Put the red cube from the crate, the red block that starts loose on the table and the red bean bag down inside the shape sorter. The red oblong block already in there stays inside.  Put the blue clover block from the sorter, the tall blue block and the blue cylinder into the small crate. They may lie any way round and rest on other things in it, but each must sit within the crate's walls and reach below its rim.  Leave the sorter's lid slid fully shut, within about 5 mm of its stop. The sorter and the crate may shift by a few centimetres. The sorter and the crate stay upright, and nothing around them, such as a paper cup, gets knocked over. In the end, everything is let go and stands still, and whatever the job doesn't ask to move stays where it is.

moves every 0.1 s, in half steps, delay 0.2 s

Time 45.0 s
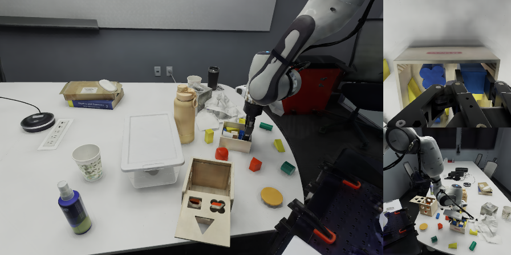C536 R564638430499600500477500403030e598481374

R497510508502498498511
R499502504
hold
R502496498
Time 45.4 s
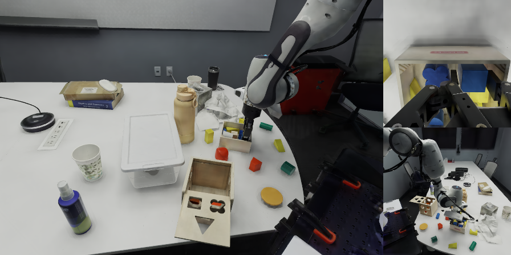C536 R564641431500600501477501403041e597483375

R502496498
R503496496
R501496496
R501496496
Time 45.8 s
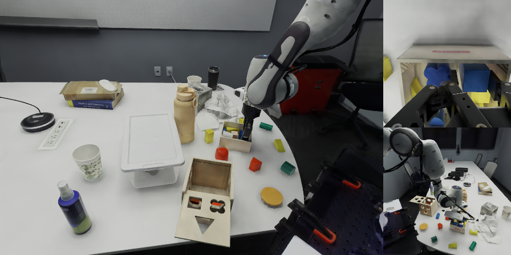C536 R564641432500600502478502402041e597483374

R501496496
R503472492
R506446487
R505404474498500500506
R501368462496500499506
R478392417488492500500
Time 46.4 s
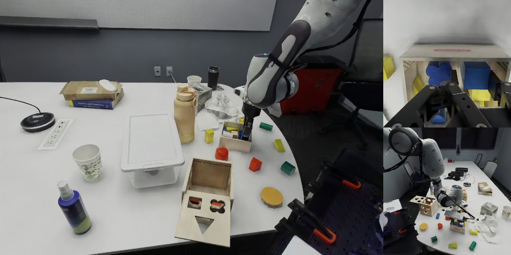C536 R564637433500600503478503402043e597480372

R457430379482486501500
R437472351477482502500
R429500341475478502500
R426510345476478500500
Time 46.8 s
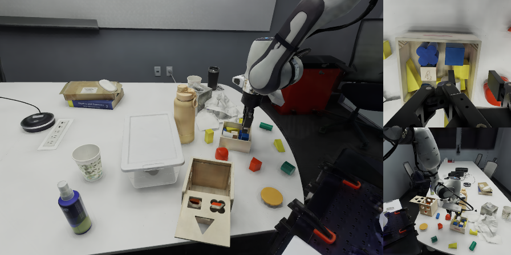C536 R557625422499600499484498401047e598471367

R425510351476478500500
R424508358476478500500
R423510360476480500500
R445520399482486501500
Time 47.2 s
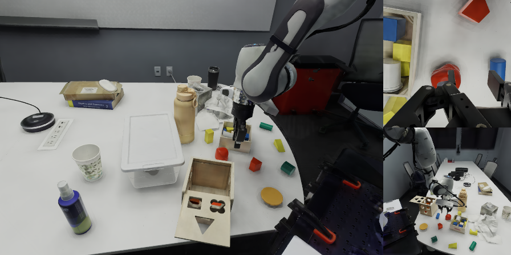C536 R545628400500599488496488401047e594469364

R467532433486492500500
R485540461490496500500
R490546476492500501500
R488542488
